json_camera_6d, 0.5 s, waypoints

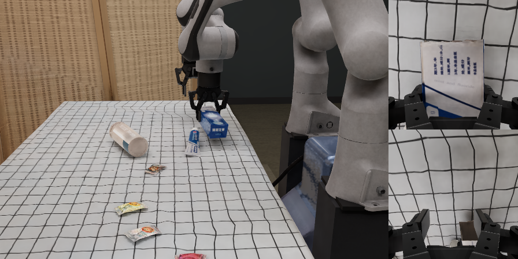R -3 -137 1573, 0 99 -13, 100 0 -1, 50. L 46 -43 1454, -2 96 29, 99 -2 13, 50. Camera 438, 0 -96 -29
{"right": {"position": [-0.003, -0.137, 1.573], "rotation": [0.009, 0.134, 0.991, 1.000, -0.002, -0.009], "gripper": 0.050}, "left": {"position": [0.046, -0.043, 1.454], "rotation": [-0.135, -0.293, 0.947, 0.991, -0.024, 0.134], "gripper": 0.050}}

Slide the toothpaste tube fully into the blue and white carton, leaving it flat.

{"right": {"position": [0.001, -0.064, 1.417], "rotation": [0.022, 0.133, 0.991, 1.000, 0.013, -0.024], "gripper": 0.050}, "left": {"position": [0.006, -0.042, 1.258], "rotation": [-0.044, -0.460, 0.887, 0.980, -0.190, -0.050], "gripper": 0.010}}
